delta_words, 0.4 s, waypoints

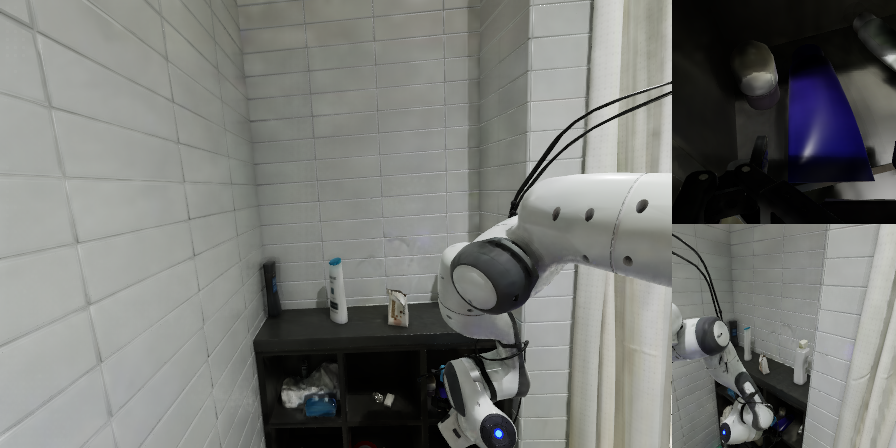R 322 690 761, 9 54 84, 96 18 -22, 88. Camera 740, -1 13 99, 100 7 0

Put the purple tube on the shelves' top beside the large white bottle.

R right 2 down 23 away 21 tipaway 0 close 1
